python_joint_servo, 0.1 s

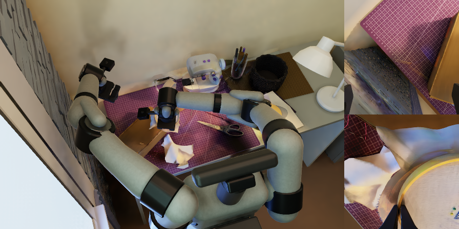R joints -50 8 -63 -93 38 89 -8, 406 49 151, 9 1 -100, 93 -35 8, 3. L joints -89 31 -97 -55 77 37 -33, 550 250 252, 28 -20 -94, -61 -80 -1, 88. Camera -209 193 1293, 50 -13 -86, -26 -96 0
right.servo_j([-0.871, 0.147, -1.102, -1.631, 0.663, 1.557, -0.134])
right.gripper.move(0.003)
left.servo_j([-1.555, 0.546, -1.700, -0.956, 1.345, 0.652, -0.577])
left.gripper.move(0.088)

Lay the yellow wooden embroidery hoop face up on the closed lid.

right.servo_j([-0.858, -0.122, -1.138, -1.332, 0.607, 1.497, -0.126])
right.gripper.move(0.000)
left.gripper.move(0.089)
